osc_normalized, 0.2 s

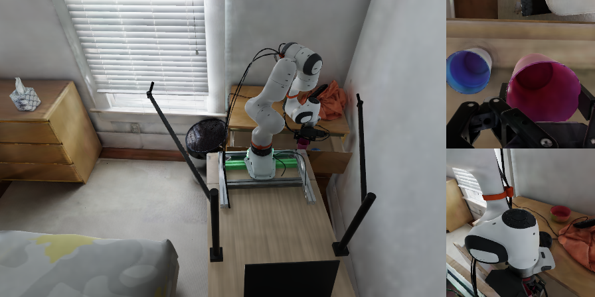R 198 -321 -53, 0 0 -100, 11 99 0, 75. Camera -1206 252 1310, 71 -2 -71, -3 -100 0

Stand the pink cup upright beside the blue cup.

[0.004, 0.001, -0.122, 0.000, 0.000, 0.000, 0.20]
